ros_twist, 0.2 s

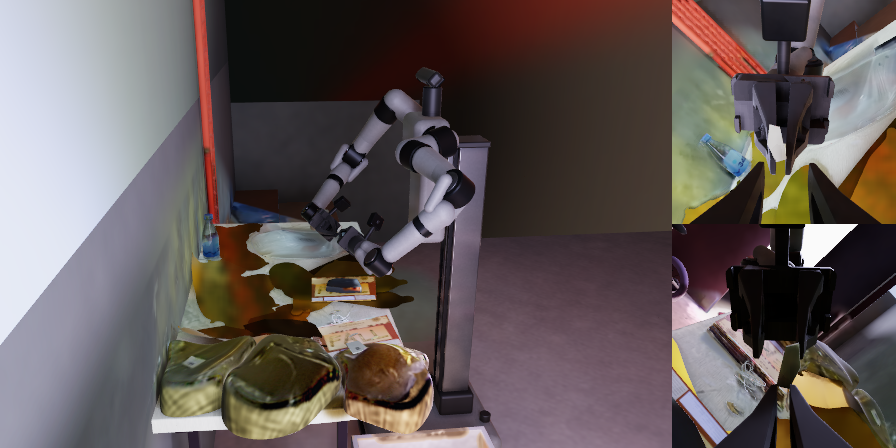R 312 142 178, -29 96 0, 67 20 71, 7. L 286 180 188, 29 -96 -1, -69 -20 -70, 24. Camera 480 1865 840, -9 -93 -34, -100 10 0

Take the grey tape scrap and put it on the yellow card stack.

right_twist: {linear: {x: 0.000, y: 0.000, z: 0.000}, angular: {x: 0.00, y: 0.00, z: 0.00}}
right_gripper: {position: 0.002}
left_twist: {linear: {x: 0.009, y: -0.017, z: 0.016}, angular: {x: -0.09, y: 0.20, z: 0.02}}
left_gripper: {position: 0.025}
